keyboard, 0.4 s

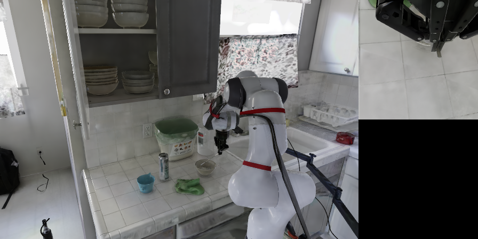R 245 665 1270, 0 99 15, -37 -14 92, 4. Camera 995, 0 34 94, 100 0 0

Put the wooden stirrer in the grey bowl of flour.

> a1 f23 x4
